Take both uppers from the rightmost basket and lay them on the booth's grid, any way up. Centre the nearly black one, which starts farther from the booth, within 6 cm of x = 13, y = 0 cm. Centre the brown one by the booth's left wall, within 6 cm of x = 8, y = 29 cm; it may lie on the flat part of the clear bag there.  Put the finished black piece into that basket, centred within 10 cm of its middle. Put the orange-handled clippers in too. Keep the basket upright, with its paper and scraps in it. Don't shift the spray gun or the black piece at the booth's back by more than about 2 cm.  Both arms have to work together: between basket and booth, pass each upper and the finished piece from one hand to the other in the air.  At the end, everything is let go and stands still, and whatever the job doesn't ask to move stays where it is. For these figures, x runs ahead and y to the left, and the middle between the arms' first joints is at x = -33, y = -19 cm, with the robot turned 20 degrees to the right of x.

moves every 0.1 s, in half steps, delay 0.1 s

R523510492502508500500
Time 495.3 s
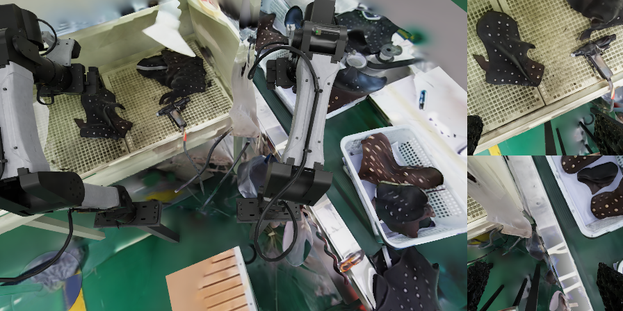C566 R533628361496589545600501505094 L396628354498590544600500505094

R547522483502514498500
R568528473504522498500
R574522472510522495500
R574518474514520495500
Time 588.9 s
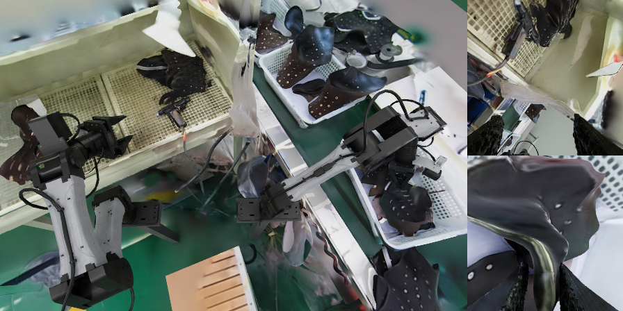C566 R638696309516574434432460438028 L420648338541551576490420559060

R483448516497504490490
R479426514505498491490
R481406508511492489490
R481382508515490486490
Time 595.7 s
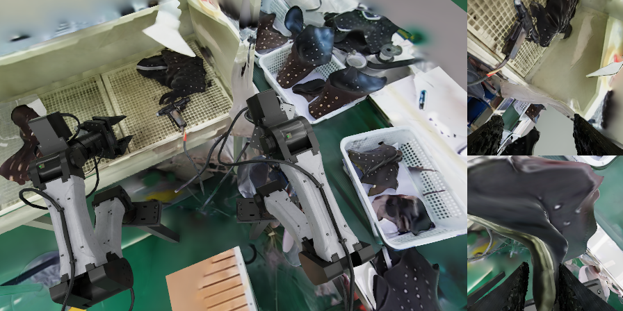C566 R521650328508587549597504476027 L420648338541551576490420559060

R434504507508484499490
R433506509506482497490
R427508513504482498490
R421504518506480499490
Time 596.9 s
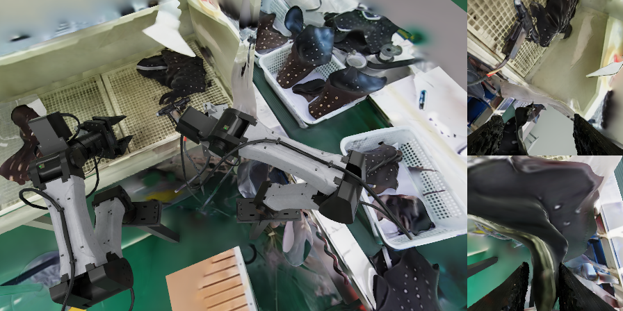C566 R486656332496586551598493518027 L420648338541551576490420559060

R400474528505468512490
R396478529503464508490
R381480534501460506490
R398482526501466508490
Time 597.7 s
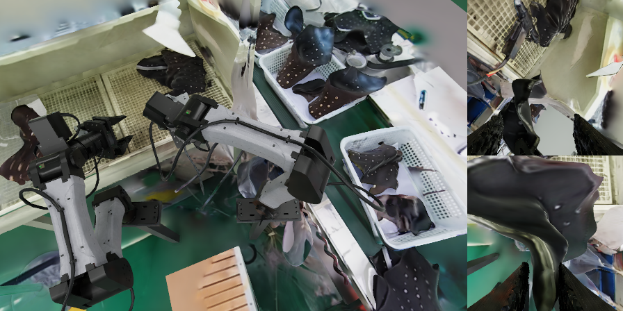C566 R463655340487586549590490542027 L420648338541551576490420559060

R428482525499476510490
R436480523499480510490
R440480520499482510490
R442480520499482512490
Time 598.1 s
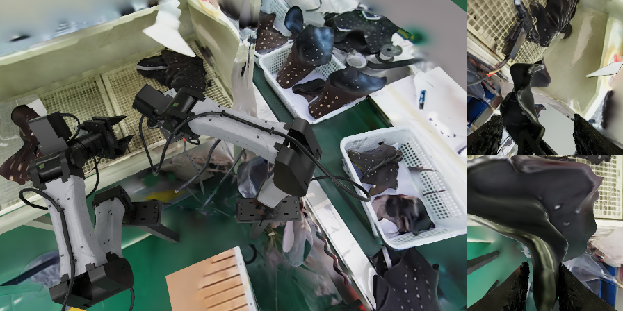C566 R456655343484587547586489549027 L420648338541551576490420559060

R446482520499484512490
R450484519499486512490
R448482519499486512490
R448482519499486512490
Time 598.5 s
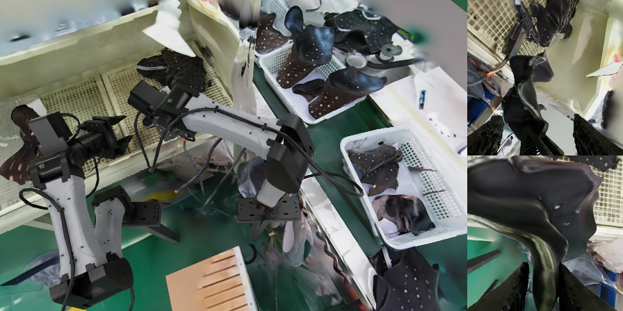C566 R453655344483587546584488553027 L420648338541551576490420559060

R449482517499486512490
R455482515499488512490
R459482512499490512490
R463482512501492512490
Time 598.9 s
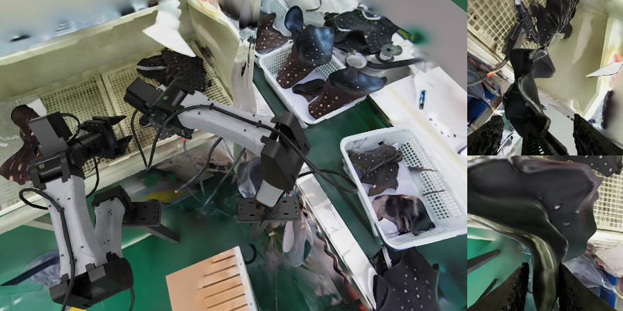C566 R451655345482587545583488555027 L420648338541551576490420559060

R465484512501492512490
R467484511499492512490
R467484511499492512490
R471486509501494512490
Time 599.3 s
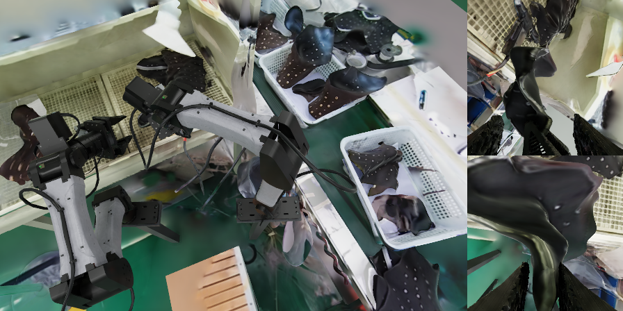C566 R450655346481587545582489556027 L420648338541551576490420559060

R479490506501496510490
R488496501501496506490
R494498501
hold
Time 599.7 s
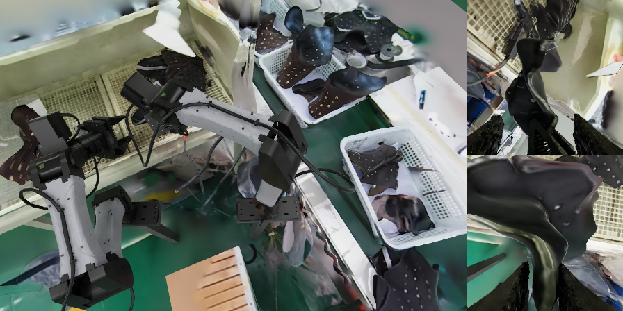C566 R446653347476586545581493558026 L420648338541551576490420559060

hold
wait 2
L502512518500502502500
L504524538498502504500
L505536554499502506500
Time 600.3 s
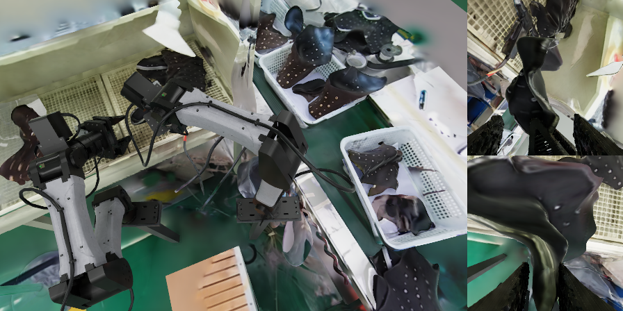C566 R446653347475586545581493558026 L421649338542551575491420560060

L502536560501498508500
L491520551505492508500
L491508547509490507500
L494504545509490505500
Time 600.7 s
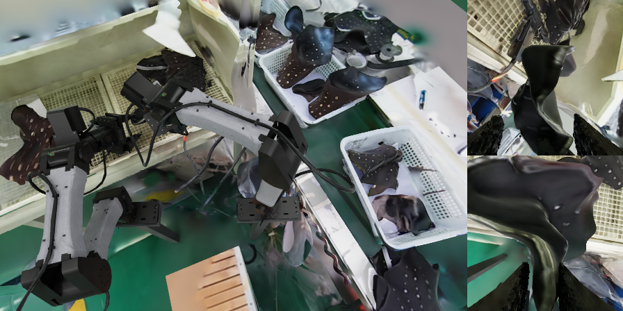C566 R446653347475586545581493558026 L424655344545555571495423563060

L500510540506492503500
L497508532506490501500
L495504529506490501500
L495500527506490501500
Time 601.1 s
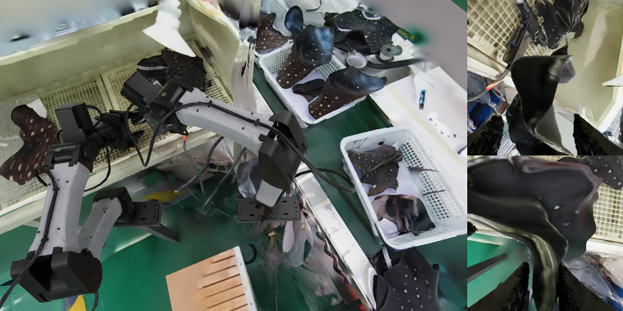C566 R446653347475586545581493558026 L425657348544555571495422562060

L497502528506492501500
L499506526504492502500
L499508526504492502500
L498504524504492502500
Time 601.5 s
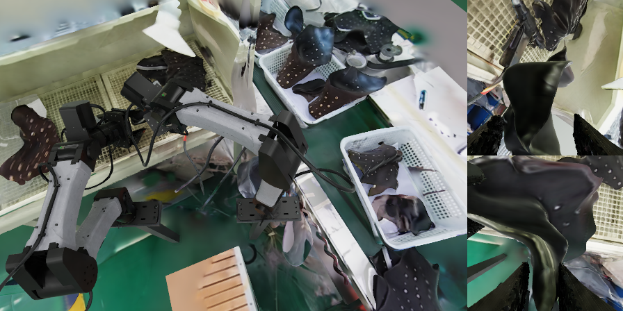C566 R446653347475586545581493558026 L426658350543554572495422562060

L496500521504492502500
L494498517506492501500
L493496513506494501500
L493498511504494502500
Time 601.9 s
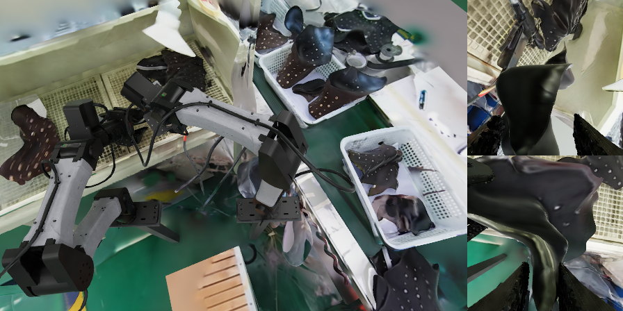C566 R446653347475586545581493558026 L426659352543554572495422562060

L495498511504494502500
L493498511504494502500
L495498509
L496498504
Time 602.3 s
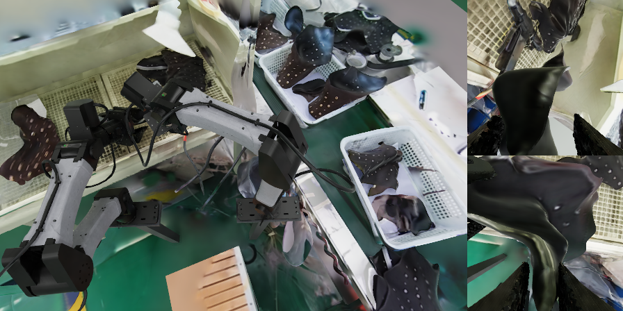C566 R446653347475586545581493558026 L426659353542553573494421561060

L498498502502498500460
L500500500500500500460
L500502500500500500460
R504504496 L500498500500500500477
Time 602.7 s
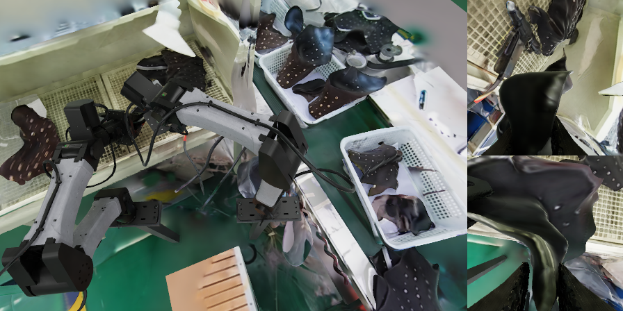C566 R446653347475585545581493558026 L425659353541553575493420560020

R504502496 L502500498498500500485
R504502496 L502500498498500500485
R504502496 L502502498498502500485
R502502496 L500500498
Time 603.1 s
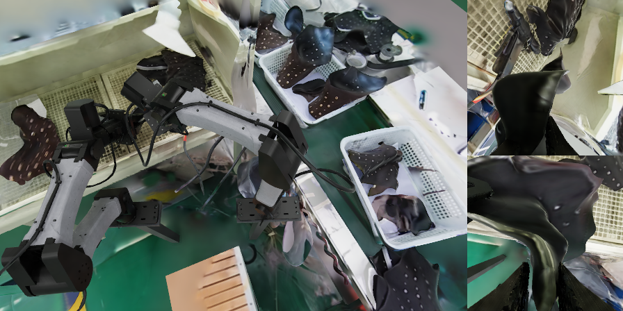C566 R446653347475586545581493558026 L425659353541553575494420560015

hold
hold
hold
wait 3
L502496500
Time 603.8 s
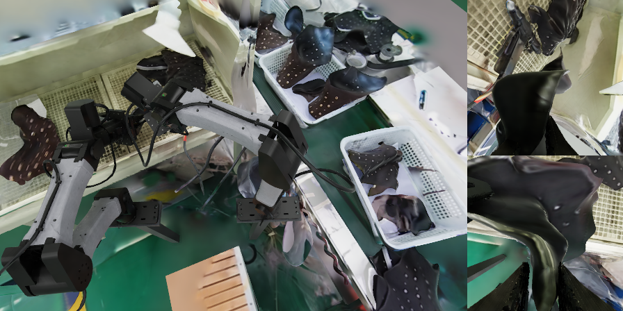C566 R446653347475586545581493559026 L425659353541553574494421560015

L500496500
L500496500
R502498500500502500531 L500494500
R500498500500502500531 L500494500
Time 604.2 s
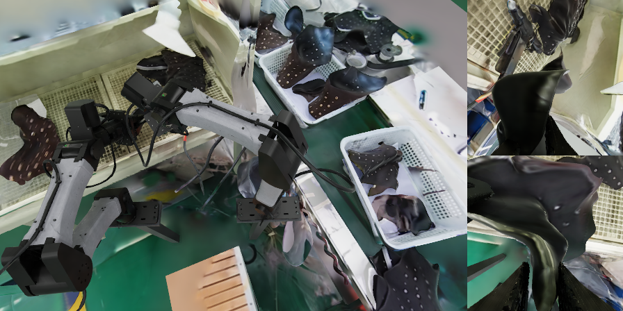C566 R446653347475586545581493559028 L426659353541554574495421561015

R500498502500502500525 L500494502
L501490506
L501488506
L499488506506498499490
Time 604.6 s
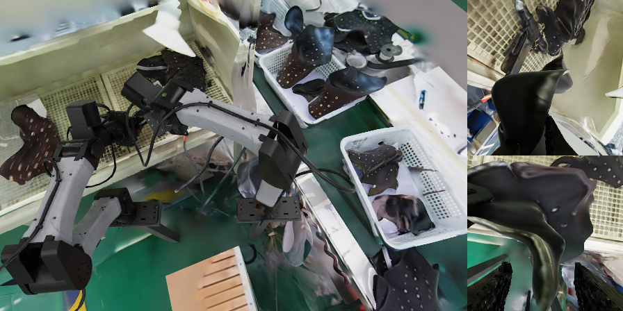C566 R446653347475586545582494557055 L426661352541556572494423563015

L499488506
R507476489 L501488506
R512454477 L501488506
R531436473 L475492509508492495490
R549428471 L449494511509484491490
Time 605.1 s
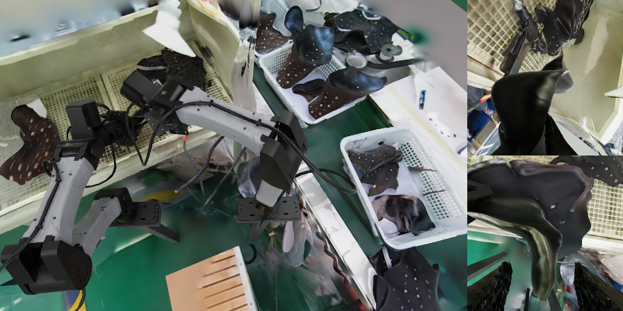C566 R447650346476586545581493558055 L425660353541555572494422563015

R552446477 L451498509509484489490
R561470492 L452510505509488485490
R567496505 L452522503506490481490
R574508515497498494500 L440530502506486479490
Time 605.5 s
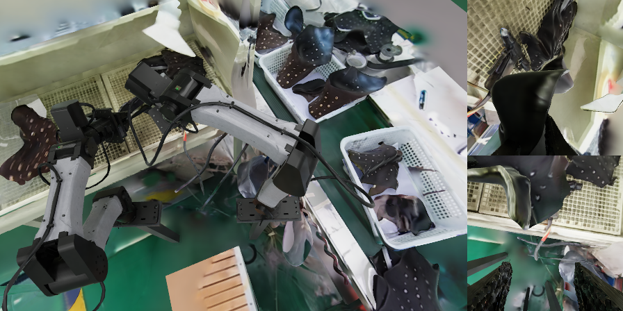C566 R455641343474585546582494557055 L414657356532549581482419556015

R569518511495494494500 L438536506504486479490
R555520505493490495500 L443538510506486479490
R544522502494488497500 L441542514504486479490
R524520498494488497500 L467534509502492484490
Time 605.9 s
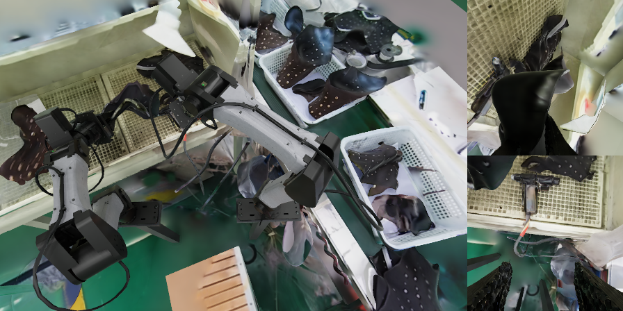C566 R467640347477584548584492554055 L400660357522544587468419550015

R507518493494488499500 L465534512502492484490
R493516491494488499500 L459534514503488486490
R491518491494490499500 L443550516498482482490
R493518493494492499500 L461546508496486484490
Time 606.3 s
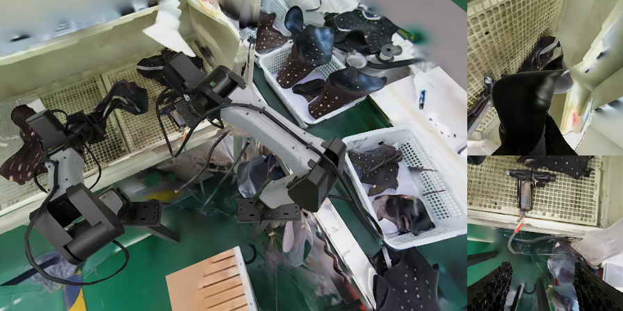C566 R470640347477585548583492555055 L390664361516543589459421545015

R493518493494492499500 L459544510497484490490
R493514495494494501500 L451548511495480492490
R494508497 L433562513489472493490
R496504500 L450554507489476495490
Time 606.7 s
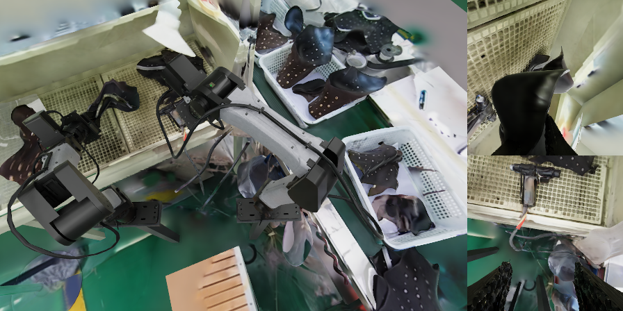C566 R470642346476586545581493558055 L382668364510543590452423542015

R496502502 L458560504492480499490
R496500504 L462568504492482501490
R496498504 L474590499492486499490
R496498504 L489600491492490497490
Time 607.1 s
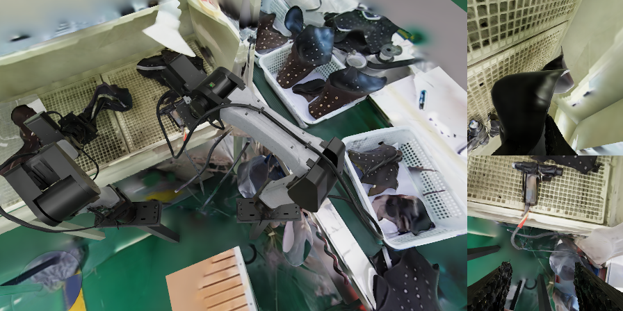C566 R470643345476587544581493558055 L374675366501546589448424540015

R496498504 L499584488496494498490
R496498504 L501566492
R496498504 L501538492
R496498504 L503526492
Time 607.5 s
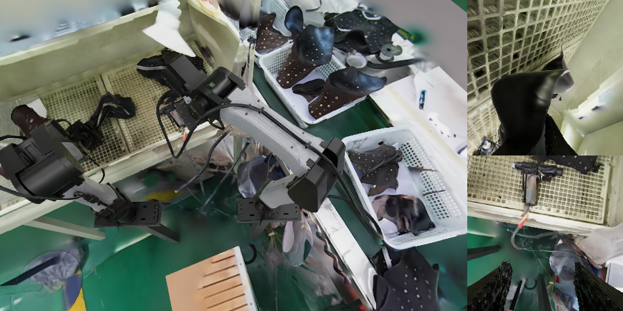C566 R470643345475586544581493558055 L373687366500548588447426541015

R498500502 L505518487
L509524485
L510530483493498495490
L512532483493498495490
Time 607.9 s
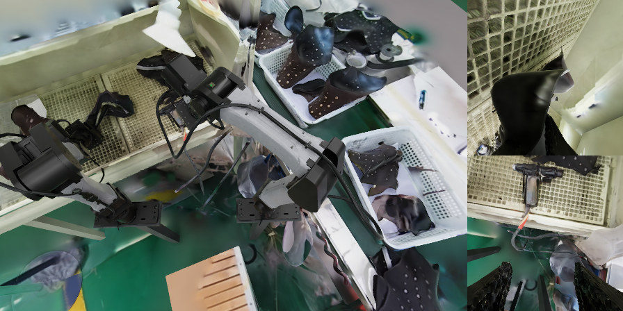C566 R469642346475586544581494558055 L372686367498545589449423538015

L511528485493498495531
L507518489496498496531
L502508496498498498525
L502506496
